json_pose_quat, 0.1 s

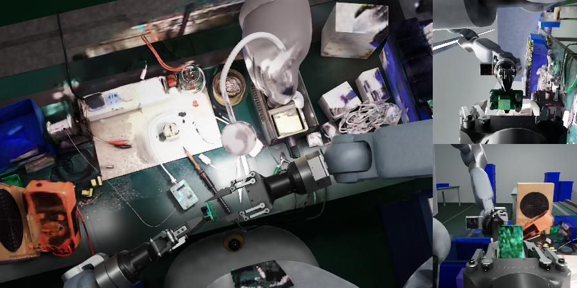R 227 35 165, -11 98 -18, 99 11 0, 41. L 215 61 158, 31 -94 16, 1 -17 -99, 75. Camera 183 39 1108, 19 -5 -98, -24 -97 0
{"right": {"position": [0.227, 0.035, 0.165], "rotation": [0.479, -0.510, -0.572, -0.428], "gripper": 0.041}, "left": {"position": [0.215, 0.061, 0.158], "rotation": [0.104, -0.117, 0.637, -0.755], "gripper": 0.075}}

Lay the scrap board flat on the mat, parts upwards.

{"right": {"rotation": [0.478, -0.510, -0.573, -0.427], "gripper": 0.000}, "left": {"position": [0.220, 0.052, 0.163], "rotation": [0.105, -0.116, 0.635, -0.757]}}
